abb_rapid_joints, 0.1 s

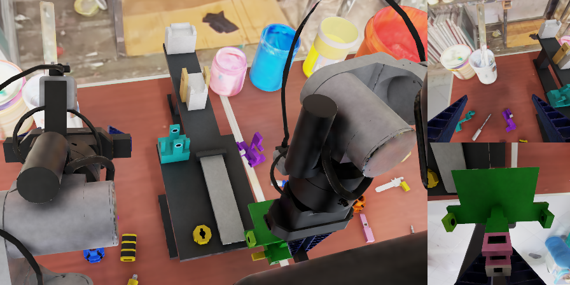R joints -79 -46 69 -127 -89 89 11, 185 -71 232, -14 0 -99, -3 -100 1, 16. L joints -8 10 8 -139 14 84 93, 440 229 280, 81 -10 -57, -14 -99 -3, 103. Camera 38 198 856, 49 -26 -83, -28 -95 14
T_ROB_R: MoveAbsJ [-79.3,-45.6,68.9,-127.3,-89.3,89.1,11.0], vmax, fine, tool0;
T_ROB_R: g_MoveTo 15.7;
T_ROB_L: MoveAbsJ [-8.2,9.5,7.9,-138.5,13.7,83.7,92.6], vmax, fine, tool0;
T_ROB_L: g_MoveTo 103.4;

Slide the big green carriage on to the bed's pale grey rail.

T_ROB_R: MoveAbsJ [-80.0,-43.8,69.1,-127.0,-89.3,89.2,12.6], vmax, fine, tool0;
T_ROB_R: g_MoveTo 0.0;
